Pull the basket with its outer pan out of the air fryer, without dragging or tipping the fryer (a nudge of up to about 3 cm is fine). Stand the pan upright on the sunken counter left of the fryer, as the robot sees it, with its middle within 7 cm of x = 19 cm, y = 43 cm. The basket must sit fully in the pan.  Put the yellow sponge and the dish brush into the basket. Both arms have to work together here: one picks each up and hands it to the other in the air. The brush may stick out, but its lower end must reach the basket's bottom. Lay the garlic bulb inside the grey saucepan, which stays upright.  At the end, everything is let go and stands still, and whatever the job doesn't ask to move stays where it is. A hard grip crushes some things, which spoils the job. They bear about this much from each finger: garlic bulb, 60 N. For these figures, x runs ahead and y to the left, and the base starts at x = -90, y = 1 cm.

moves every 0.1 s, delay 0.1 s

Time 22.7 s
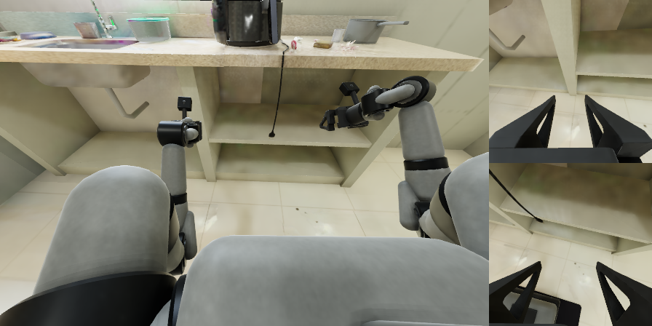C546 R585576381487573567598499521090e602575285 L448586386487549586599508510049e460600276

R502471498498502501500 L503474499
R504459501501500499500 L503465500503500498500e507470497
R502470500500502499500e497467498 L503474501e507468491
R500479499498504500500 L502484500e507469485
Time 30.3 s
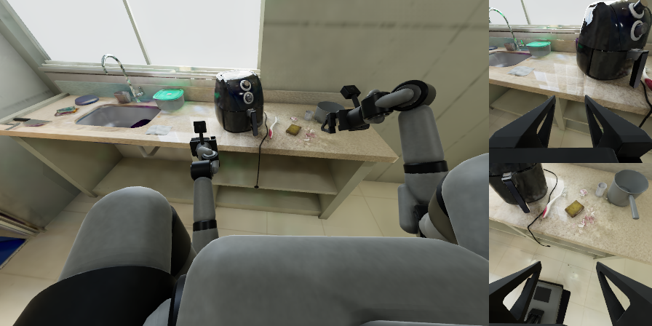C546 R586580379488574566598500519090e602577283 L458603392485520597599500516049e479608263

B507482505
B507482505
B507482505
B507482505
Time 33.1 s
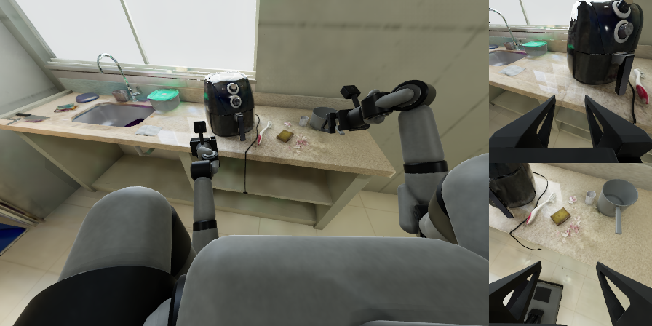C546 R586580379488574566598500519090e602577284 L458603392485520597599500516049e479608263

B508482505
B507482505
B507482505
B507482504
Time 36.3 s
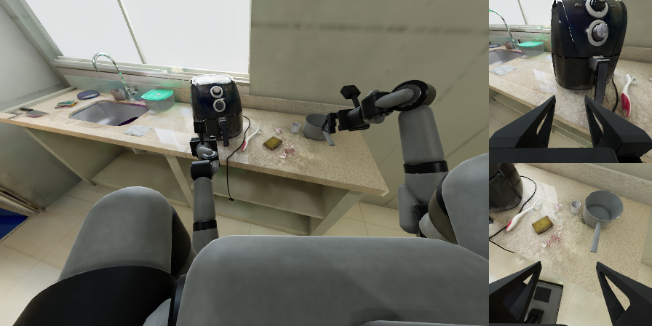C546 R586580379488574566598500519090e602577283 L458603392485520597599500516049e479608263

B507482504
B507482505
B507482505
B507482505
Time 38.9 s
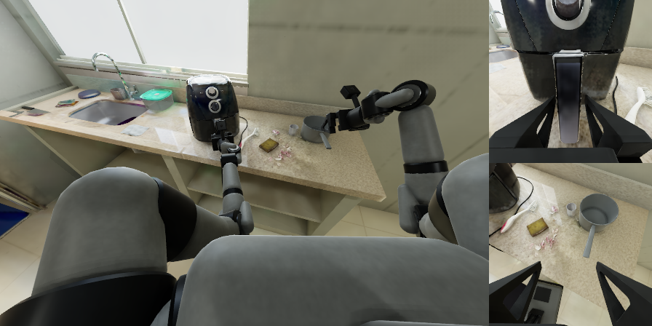C546 R586580379488574566598500519090e602577283 L469616417471515595596500529049e494593288

L498496513e501486515
L500495511
L500496509
L497497508
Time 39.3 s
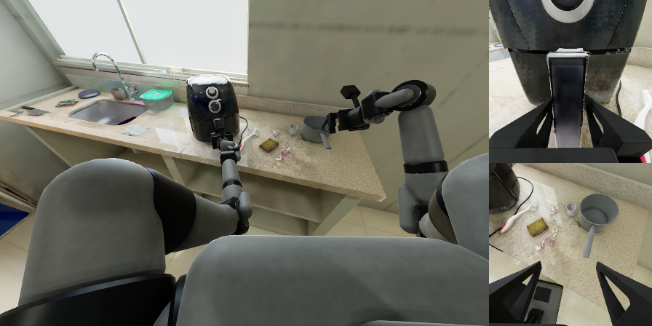C546 R586580379488574566598500519090e602577283 L468615421472515595596500529049e493588294

L497499508
L497498508
L495497505
L496497503
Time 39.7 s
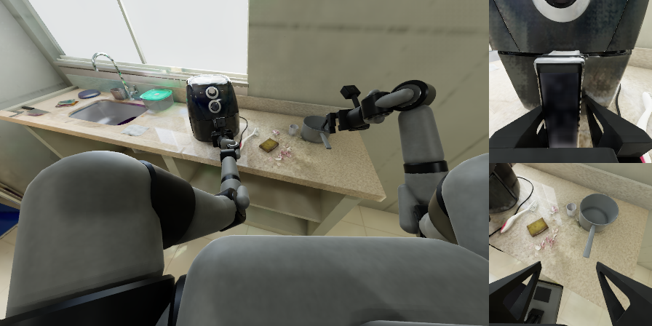C546 R586580379488574566598500519090e602577283 L469615424472515595596500528049e492585297

L496497502e503496503
L496497501e503497502
L497497501
L498499500
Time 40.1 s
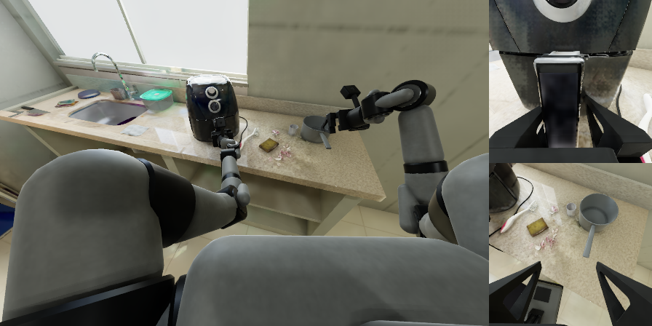C546 R586580379488574566598500519090e602577283 L468615424472515595596499529049e492584298

L498498500
L498498501
L498497501
L498498500
L495498500500499501460
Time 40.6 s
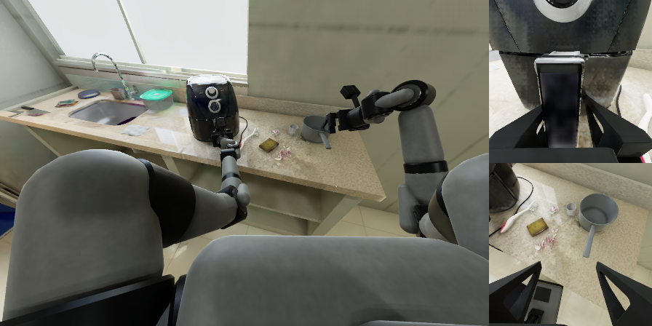C546 R586580379488574566598500519090e602577283 L468615424472515595596499529049e492584298

L493498499500499501460
L497498499500500500465
L499499499500500500472
L500499499501500500472
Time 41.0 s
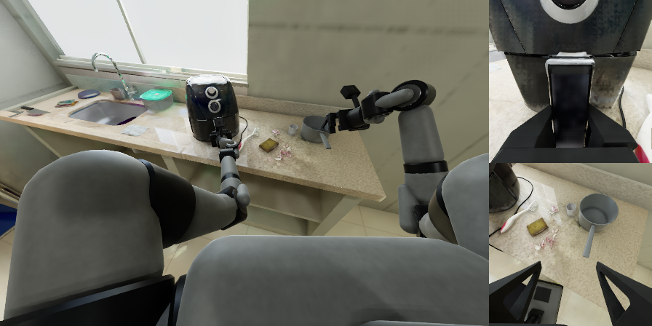C546 R586580379488574566598500519090e602577283 L466615424471515595596499529029e492585297

L500499500501500500472
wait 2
L503498492
L505497484499500500490
L504495482
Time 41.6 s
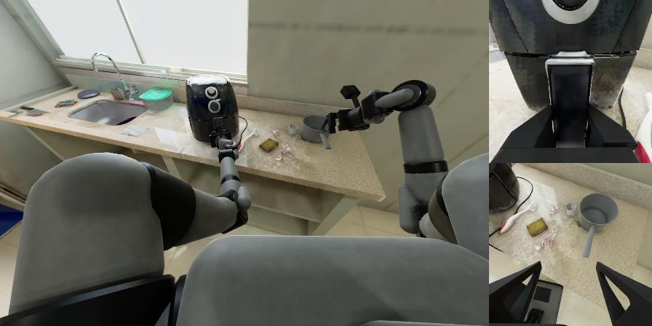C546 R586580379488574566598500519090e602577283 L466615421471515595596500529029e494588294

L506496485
L506496489
L504496495
L504495496
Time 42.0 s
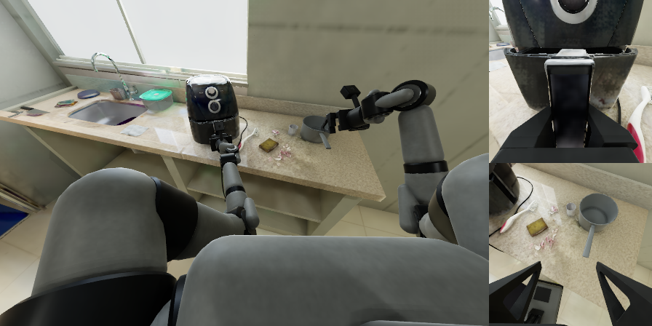C546 R586580379488574566598500519090e602577283 L467615416471516594595500530029e498593287

L504494495
L505491495500500500490
L505492495
L505492495e498506492
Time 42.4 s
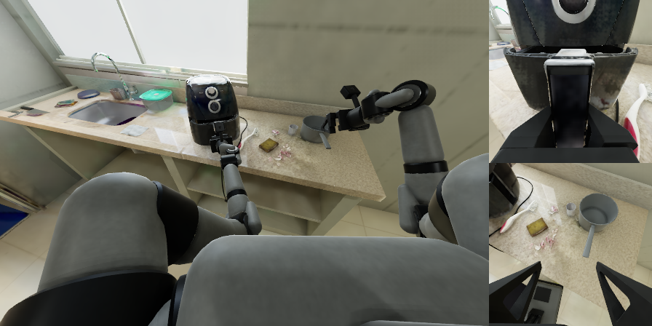C546 R586580379488574566598500519090e602577283 L468615413470518594595500530029e499595285

L504492497e496505494
L504491501
L501491502
L502491502
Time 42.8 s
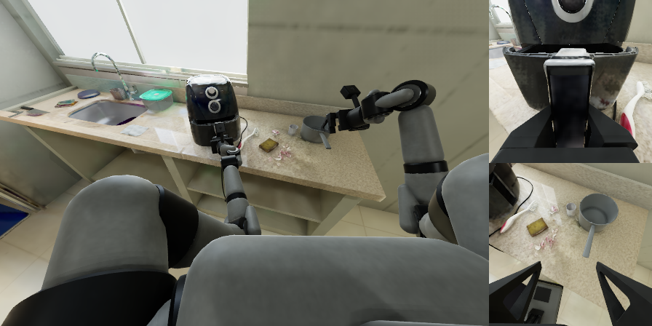C546 R586580379488574566598500519090e602577283 L469616412471518594595501530029e499596283

L502491502
L502491502
L501492502
L501492502
L501492502
L504491492501501500490
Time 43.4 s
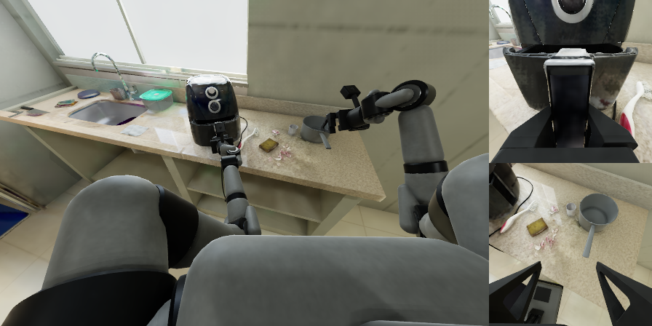C546 R586580379488574566598500519090e602577283 L469615411471518594596501530029e499597281

L506489482501502499490
L504492475500503499490
L502499472498503500490
Re499501500 L500501482e493511481
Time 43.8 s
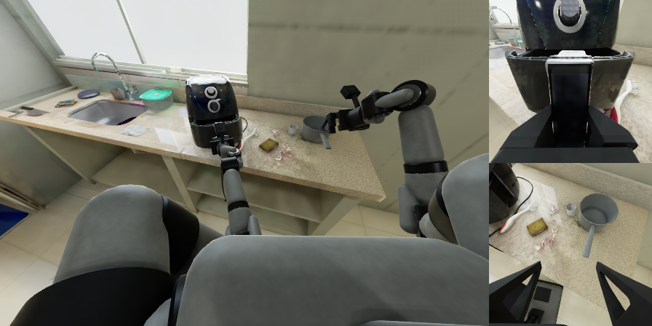C546 R586580379488574566598500519090e602577283 L471611403474519595596499526029e500600275

Re499501500 L499502494e487507493
Re499501500 Le487504499
Re499501500 L498501501e488503501
Re499501500 L498501501e487503501
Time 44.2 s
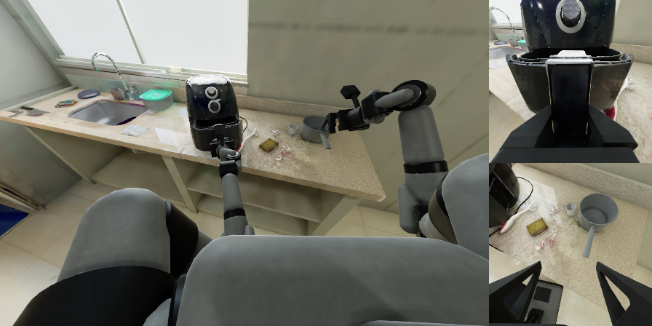C546 R586580379488574566598500519090e602577283 L472611401475519595597500526029e496603271

Re499501500 Le487502501
L498501488499502500490
Re499501500 L498501488e486508487
Re499501500 L498502492e484506492
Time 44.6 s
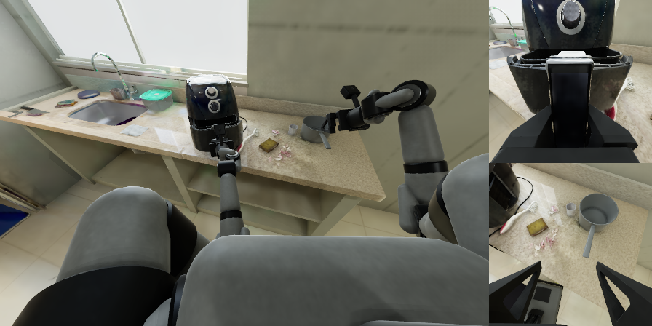C546 R586580379488574566598500519090e602577283 L471610399476519595597500524029e493605270

Re499501500 L500504497e483503498
Re499501500 L500504498e483503499
L499504486499502500490
L496503474498504500490
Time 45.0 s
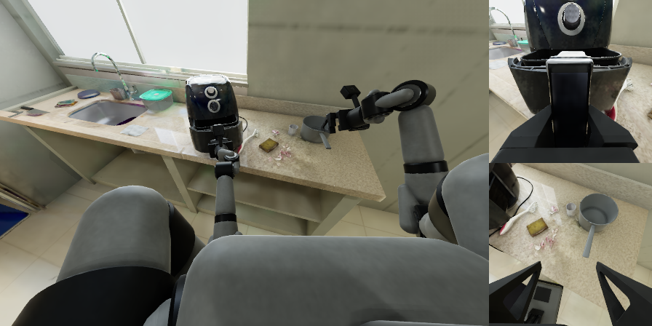C546 R586580379488574566598500519090e602577283 L471610397477519596597499523029e488607265

L493502468499506500490
L489504468499506500490
L487502467499506500490
L484501467500506499490
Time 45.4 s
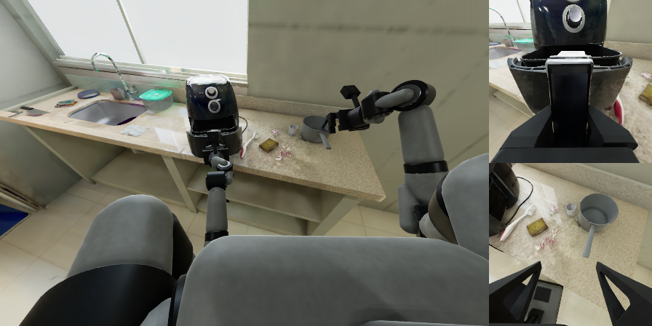C546 R586580379488574566598500519090e602577283 L468611385485520597599501515029e484610254

L481501468500506499490e489504466
L478501469500504500490e491502469
L475501470
L482501480
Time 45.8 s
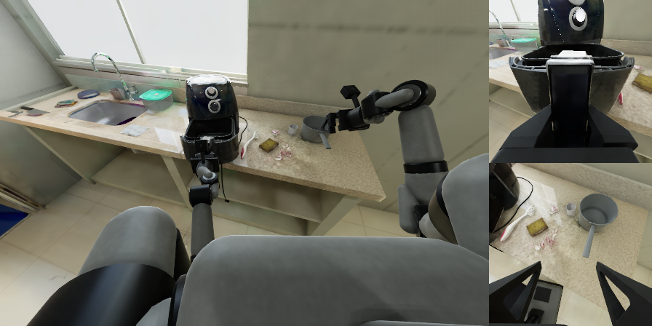C546 R586580379488574566598500519090e602577283 L460611373493520598600500508029e481611243

L480501482
L474500478
L476498481
L475499484501495501490
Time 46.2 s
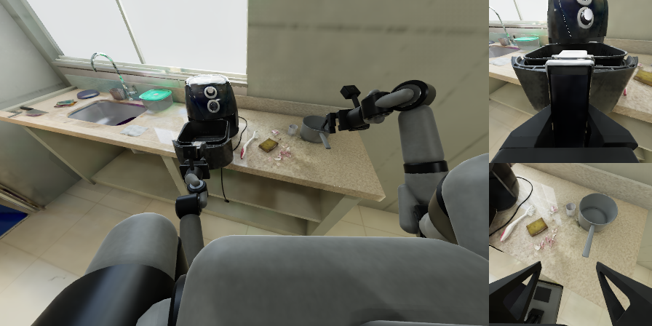C546 R586580379488574566598500519090e602577283 L453612366492521598600500508029e480611237

L470497483501493500490
L472497485501493500490
L473496488501493501490e492499493
L475495491502493500490e491499496
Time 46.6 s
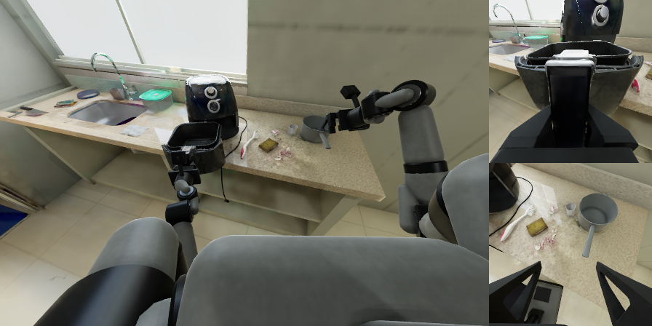C546 R586580379488574566598500519090e602577283 L445613362487521597599498514030e481611233

L471494490502492502490
L479492494502494501490
L482490496503495501490
L483489497503495501490
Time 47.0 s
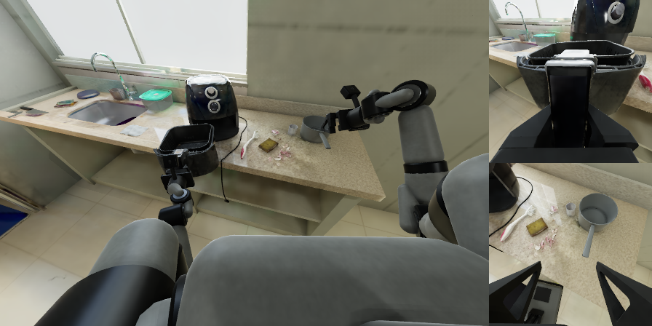C546 R586580379488574566598500519090e602577283 L437614358481522596598499520030e480611232

L485489497503495501490
L487489498503496501490
L488488498503497501490e489500499
L488488498503497501490e488500498
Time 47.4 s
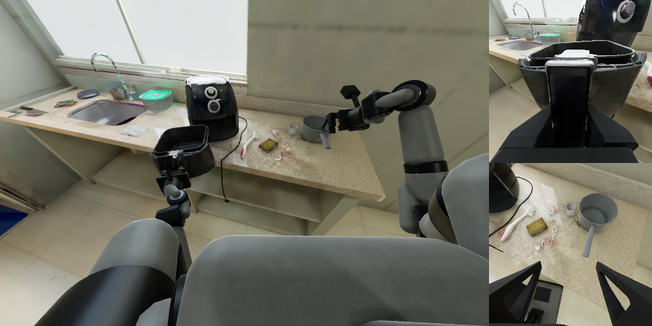C546 R586580379488574566598500519090e602577283 L433614356476522595597499525030e480611232

L490487499503497501490
L495487502504499500490
L497491502
L498492502
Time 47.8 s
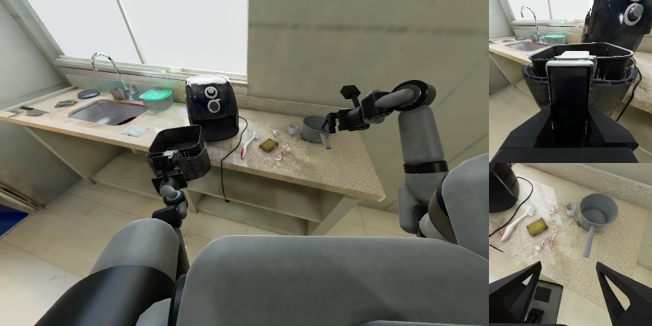C546 R586580379488574566598500519090e602577283 L430613356473520594596500527030e479611232

L499494502
L499494502
L499494502
L499494502
L498495502
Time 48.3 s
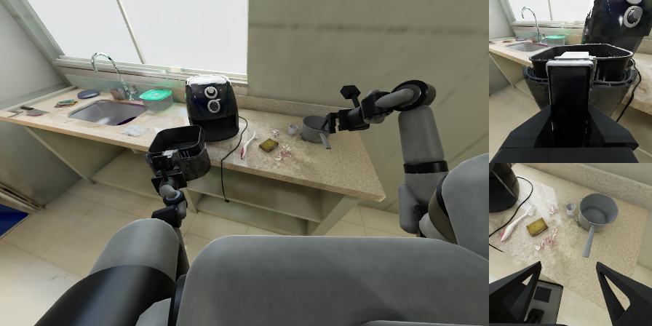C546 R586580379488574566598500519090e602577283 L430612356473520594596499527030e479611232

L499496501
L499497501
hold
hold
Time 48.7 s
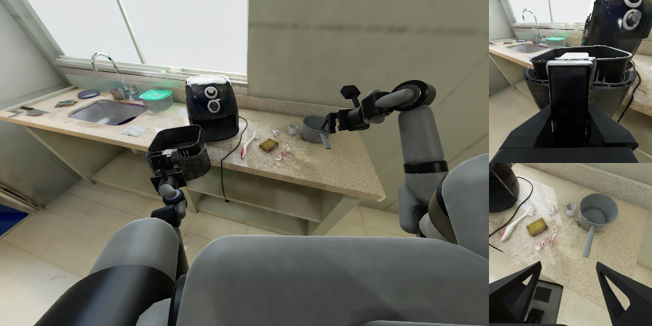C546 R586580379488574566598500519090e602577283 L430611356473519595596499527030e479611232

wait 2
L500503500
L500506500
L500509500
L500511499
L500510499
